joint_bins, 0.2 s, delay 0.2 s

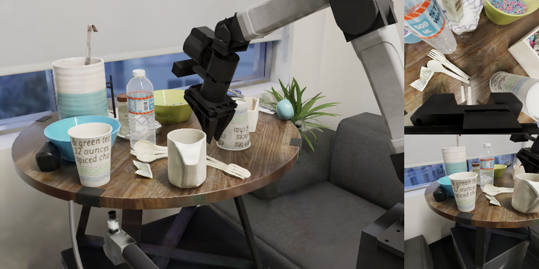R joints 9 118 93 -41 4 8, 446 64 57, 41 0 -91, 1 -100 1, 23. Camera -195 672 405, 70 -62 -36, -67 -74 0

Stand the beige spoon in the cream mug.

128 129 128 129 128 128 78
